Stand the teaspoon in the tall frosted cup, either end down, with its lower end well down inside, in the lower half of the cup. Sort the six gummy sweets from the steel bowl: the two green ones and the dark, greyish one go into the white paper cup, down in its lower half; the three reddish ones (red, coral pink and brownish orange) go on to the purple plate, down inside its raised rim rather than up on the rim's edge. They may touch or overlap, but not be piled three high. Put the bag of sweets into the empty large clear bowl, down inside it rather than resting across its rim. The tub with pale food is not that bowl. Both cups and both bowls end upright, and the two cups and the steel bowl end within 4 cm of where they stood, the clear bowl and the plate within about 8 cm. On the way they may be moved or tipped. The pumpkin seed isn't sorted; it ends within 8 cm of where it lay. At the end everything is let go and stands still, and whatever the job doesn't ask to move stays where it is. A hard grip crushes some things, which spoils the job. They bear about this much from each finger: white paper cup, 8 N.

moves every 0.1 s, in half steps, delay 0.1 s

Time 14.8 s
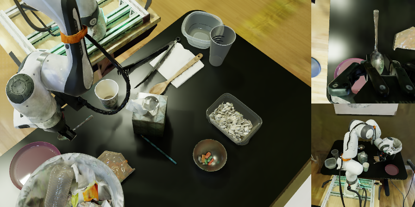C564 R421757348506600507580499440036e428613430

R568448534484490512490
R568450534484490512490
R570450533482488513490
R572450532481488511490
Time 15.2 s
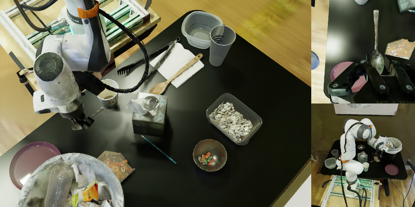C564 R433751354500600501584500446036e428608441

R574452531481488511490
R574452531482490508490
R573452529482490508490
R573454529480490509490
